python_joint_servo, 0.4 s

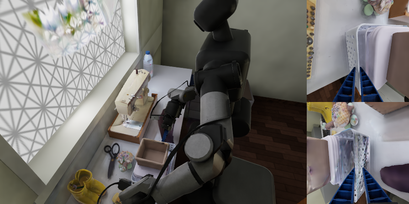R joints -12 -1 54 -97 156 -57 140, 173 235 88, 6 73 -68, 9 -68 -73, 17. L joints 19 72 -4 -62 -56 -77 -46, 135 481 96, 13 -56 -82, 12 -81 58, 10. Camera -15 796 901, 30 -69 -66, -92 -40 0
right.servo_j([-0.216, -0.020, 0.950, -1.697, 2.718, -1.001, 2.444])
right.gripper.move(0.017)
left.servo_j([0.331, 1.265, -0.075, -1.087, -0.973, -1.345, -0.807])
left.gripper.move(0.010)

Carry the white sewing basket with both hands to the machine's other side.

right.servo_j([-0.273, -0.010, 0.987, -1.630, 2.707, -0.938, 2.485])
right.gripper.move(0.000)
left.servo_j([0.242, 1.239, -0.113, -0.973, -0.993, -1.391, -0.764])
left.gripper.move(0.000)
